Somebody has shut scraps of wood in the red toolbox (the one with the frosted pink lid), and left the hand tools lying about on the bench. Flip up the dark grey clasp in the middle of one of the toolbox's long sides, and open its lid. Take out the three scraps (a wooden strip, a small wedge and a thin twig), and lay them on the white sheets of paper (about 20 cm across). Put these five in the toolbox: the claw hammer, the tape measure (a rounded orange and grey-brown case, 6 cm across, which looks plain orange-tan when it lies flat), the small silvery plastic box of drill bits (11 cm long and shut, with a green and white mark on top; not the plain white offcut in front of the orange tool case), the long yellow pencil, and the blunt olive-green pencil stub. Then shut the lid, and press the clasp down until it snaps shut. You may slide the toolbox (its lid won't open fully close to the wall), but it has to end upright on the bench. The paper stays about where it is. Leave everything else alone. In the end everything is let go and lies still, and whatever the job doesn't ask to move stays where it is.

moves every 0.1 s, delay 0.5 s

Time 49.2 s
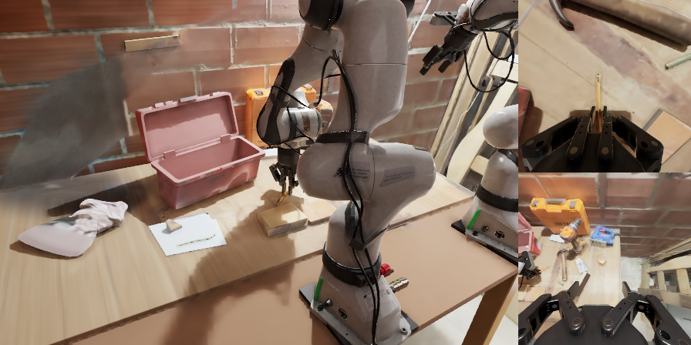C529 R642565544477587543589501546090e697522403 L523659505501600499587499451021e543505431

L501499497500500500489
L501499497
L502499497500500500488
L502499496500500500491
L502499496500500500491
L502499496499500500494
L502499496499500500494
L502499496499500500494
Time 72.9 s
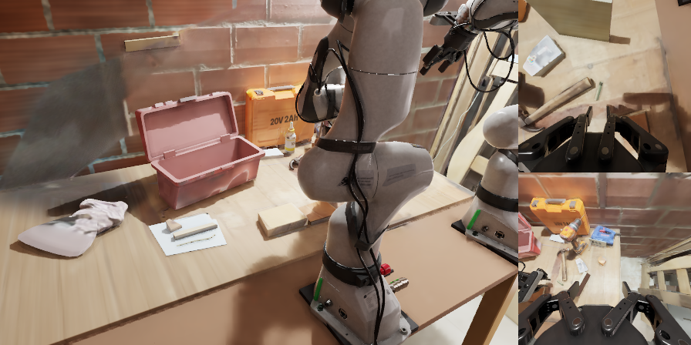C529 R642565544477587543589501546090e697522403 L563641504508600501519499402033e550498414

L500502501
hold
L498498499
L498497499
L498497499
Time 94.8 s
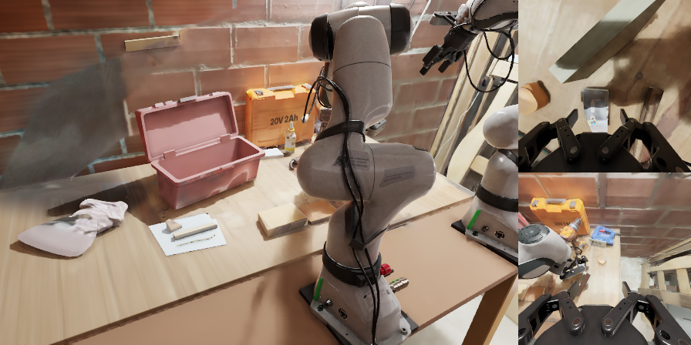C529 R642565544477587542589501546090e697522403 L589652549498600499439498421088e553523453

L501510508
L501509508
L501508508
L501508507
L502505507
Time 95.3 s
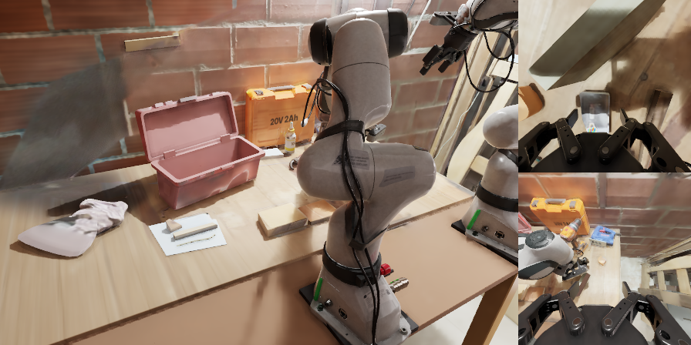C529 R642565544477587542589501546090e697522403 L589656549499600499438498421088e553526455

L502503506500501500460
L502500505500501500460
L501498503500500500460
L500498500499500500460
L499498498499500501460
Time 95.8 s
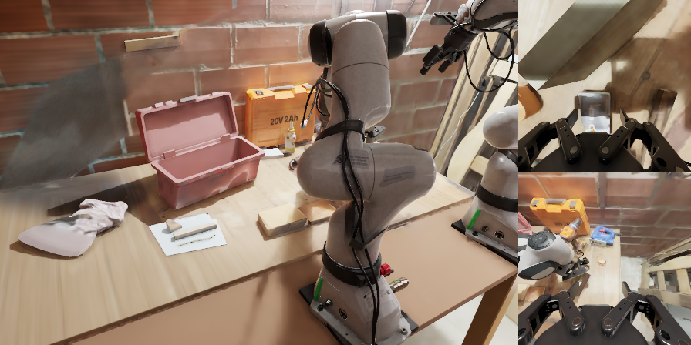C529 R642565544477587542589501546090e697522403 L589658549499600499437499422088e553527456

L499498498499500501460
L499498498499500501460
L499498498
L499498498
L499498499
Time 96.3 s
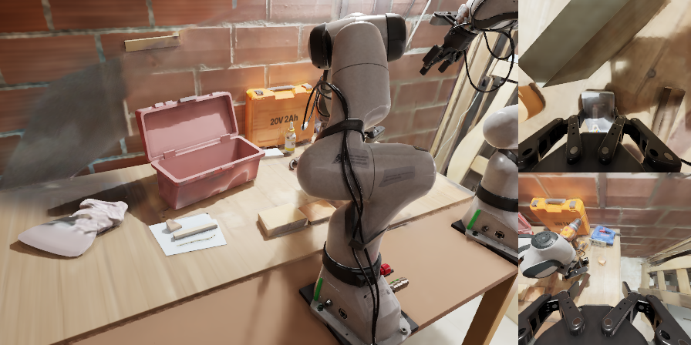C529 R642565544477587542589501546090e697522403 L590659551500600500437500423061e553528457

hold
hold
hold
L500484499
L500468499
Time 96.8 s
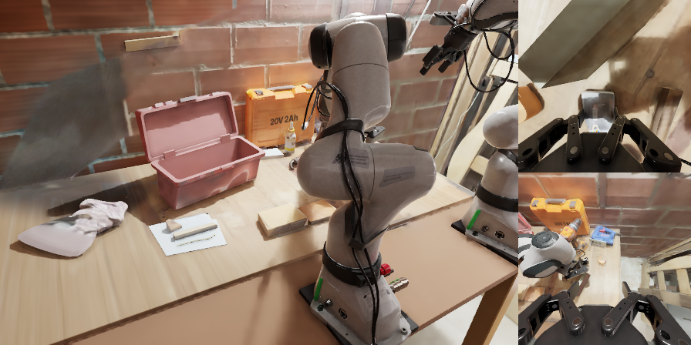C529 R642565544477587542589501546090e697522403 L589659551499600499436499423061e554528457

L488449492500499500490
L478433483500498499490
L458434467499496499490
L441443452499494498490
L429454440498493498490
L425462434498492498490
L426464432498492498490
L429464433499493498490
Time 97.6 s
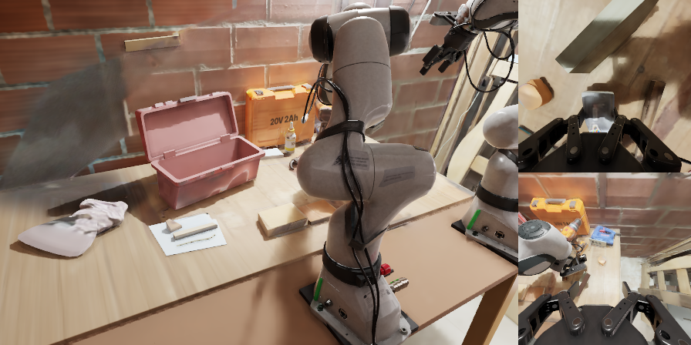C529 R642565544477587542589501546090e697522403 L586647552497600500437498422061e553523452

L431463435500493498490
L431463436500492498490
L429464439500492499490
L428466442500492499490
L425471449500492498490
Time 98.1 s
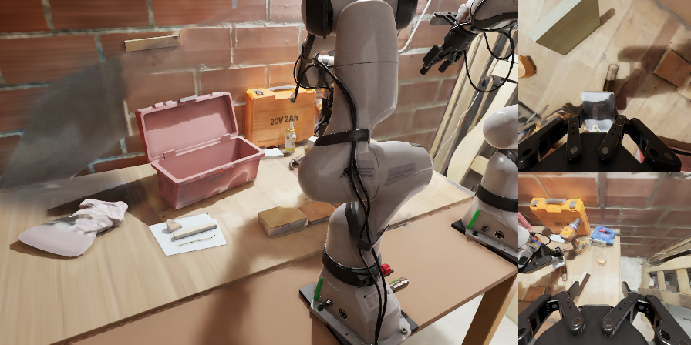C529 R642565544477587542589501546090e697522403 L558629538496600498444496417061e546507434

L423477456501492498490
L420485465501492498490
L418491473501492498490
L417497481500492498490
L415500489500493498490
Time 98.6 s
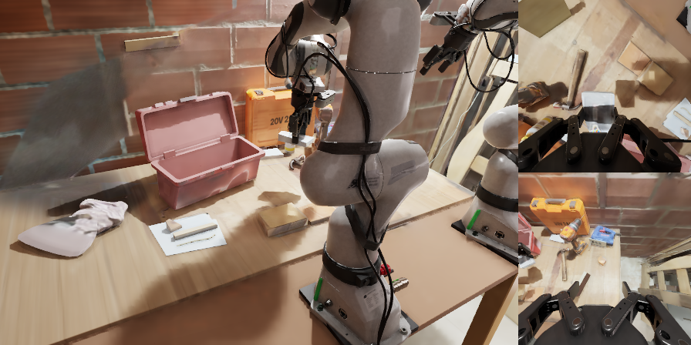C529 R642565544477587542589501546090e697522403 L529616519495600495452494413061e545499414

L412501496500493499490
L409504501499494499490
L406506503498494499490
L404507503498494499490
L403510504498493500490
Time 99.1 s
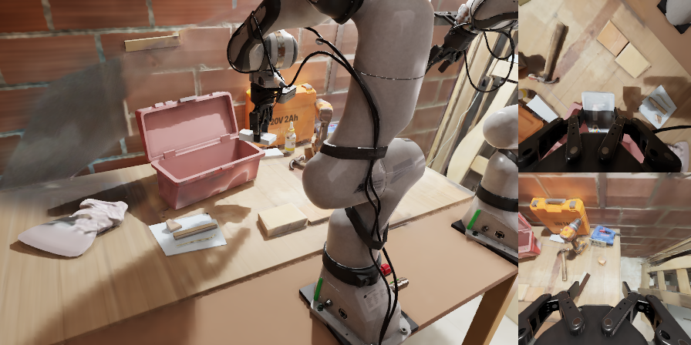C529 R642565544477587542589501546090e697522403 L496610507495600495461494408061e541497408

L404512504498493500490
L427535505498493499490
L450556506498493499490
L475568507499495499490
L489569508501497499490
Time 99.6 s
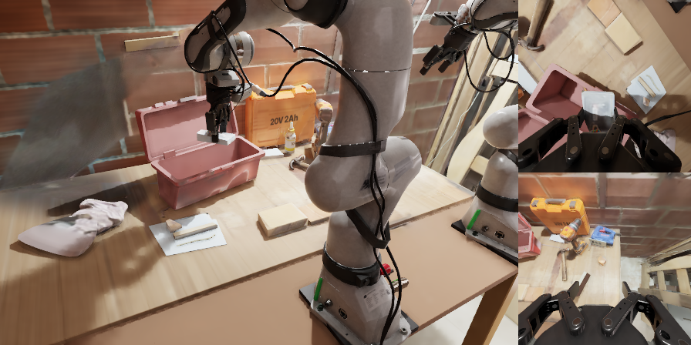C529 R642565544477587542589501546090e697522403 L462609504496600494470493405061e531501416

L495563506502497500490
L496557503502497500490
L498552500503497500490
L498550498503497500490
L499544497503497500490
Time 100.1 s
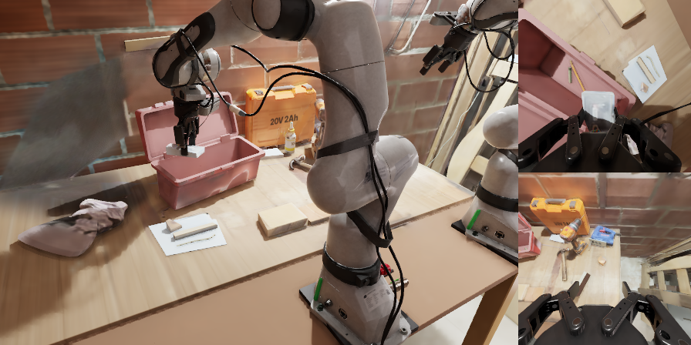C529 R642565544477587542589501546090e697522403 L440622503496599490476490403061e519509427

L500538497503497499490
L501530498503497499490
L501525499503497499490
L502519500503497500490
L502516500503497500490
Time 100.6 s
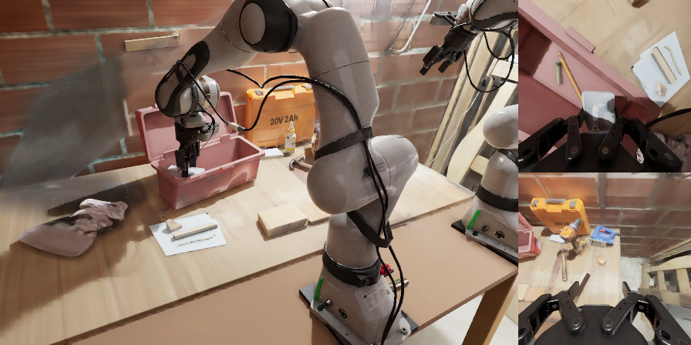C529 R642565544477587542589501546090e697522403 L439642504496599490476489404061e513516434

L502514501503497500490
L502513501503497500490
L502512501503497500490
L502512501503497500490
L502510501503497500490
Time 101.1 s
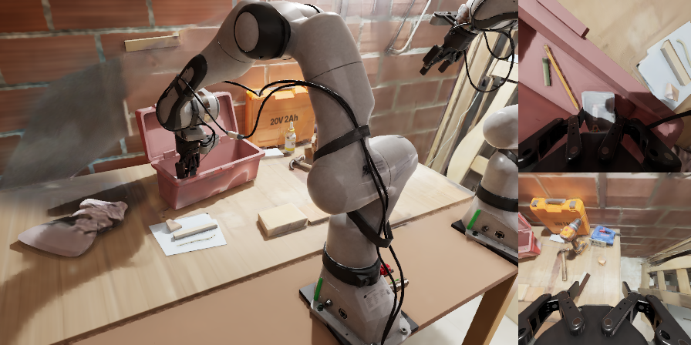C529 R642565544477587542589501546090e697522403 L438651503496599489476489404061e510520437

L501509501503497500490
L501507501503497500490
L501507501503497500490
L501507501503497500490
L501507501503497500490
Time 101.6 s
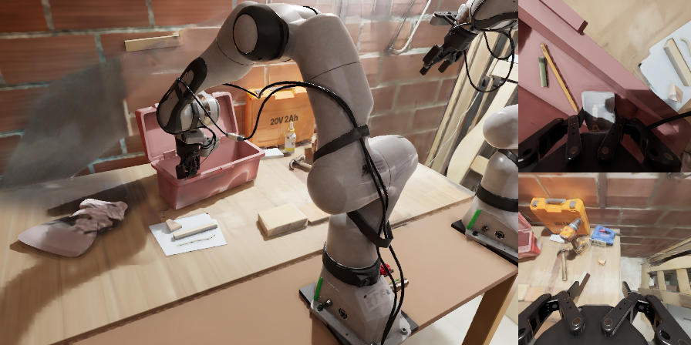C529 R642565544477587542589501546090e697522403 L438653502496599489476489404061e510521438

L502506501503497500490
L502505501503498499490
L502502501
L502500501
L502499501
L502499501
